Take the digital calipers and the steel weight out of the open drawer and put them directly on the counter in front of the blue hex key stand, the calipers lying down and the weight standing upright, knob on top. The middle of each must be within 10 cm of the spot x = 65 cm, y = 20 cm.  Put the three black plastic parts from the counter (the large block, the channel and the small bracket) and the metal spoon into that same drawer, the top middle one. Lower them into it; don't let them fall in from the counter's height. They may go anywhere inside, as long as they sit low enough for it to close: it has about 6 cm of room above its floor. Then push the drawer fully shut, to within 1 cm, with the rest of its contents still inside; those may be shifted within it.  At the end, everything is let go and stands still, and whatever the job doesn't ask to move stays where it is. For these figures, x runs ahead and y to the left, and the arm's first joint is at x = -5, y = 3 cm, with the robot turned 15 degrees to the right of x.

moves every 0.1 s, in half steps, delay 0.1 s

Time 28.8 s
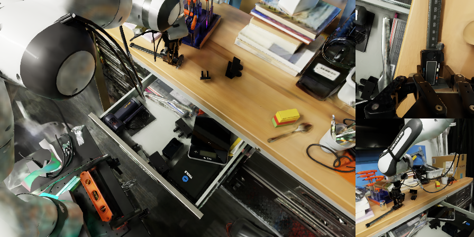C562 R490673413500600499545501589042e441556317

R503508516
R503508514
R502506510
R501504506
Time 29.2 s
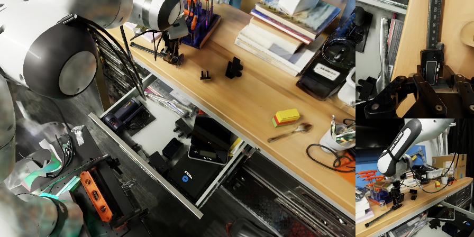C562 R491673414500600499545501589042e441557318

hold
hold
hold
hold
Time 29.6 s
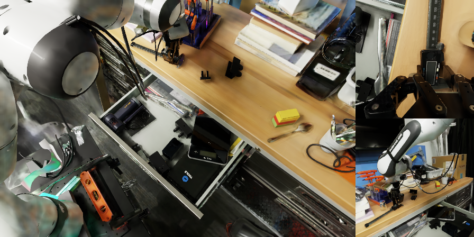C562 R491674415500600499545500589042e441558318

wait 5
R498498498500500500517
R498500498500498500517
R500498498500498500517
R500500498500498500511
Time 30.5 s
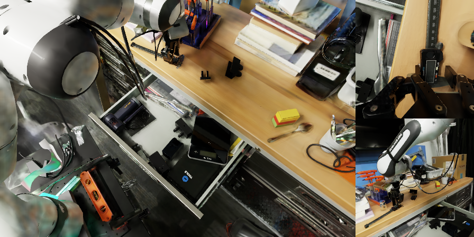C562 R491674415500600500545500589051e441558318

R499478496
R499456496
R503412493
R504374487
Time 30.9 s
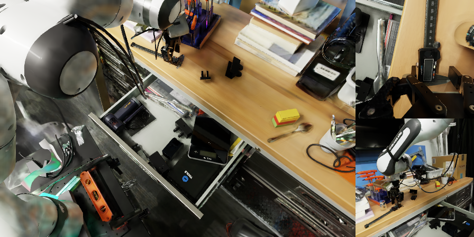C562 R491670416501600501545499589058e441557317

R512384475496486503514
R518410466496472503514
R523452461494454503512
R525482461494440503500
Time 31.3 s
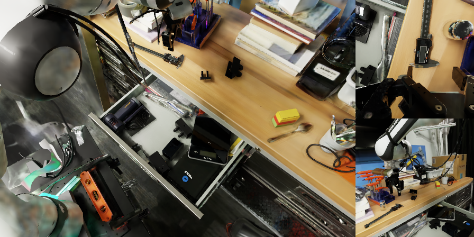C562 R494653415502600502537497593071e438551313

R525500459494426503500
R526504456494418503500
R531506451494412503500
R537506448494410501500
